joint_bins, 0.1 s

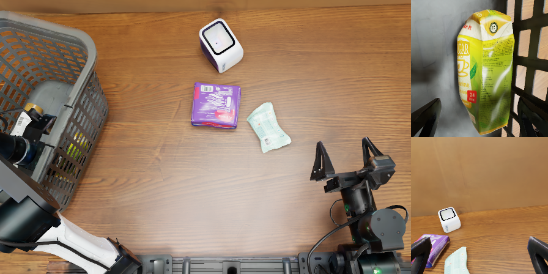R joints 4 0 1 -1 -3 10, 242 -225 213, 99 12 3, 12 -98 -15, 101. L joints 44 112 83 -73 17 64, 258 434 87, 6 -35 -93, -33 -89 31, 78. Camera 19 47 907, 34 2 -94, -1 -100 -3

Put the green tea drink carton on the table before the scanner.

128 128 128 128 128 128 254 128 128 127 129 128 128 200
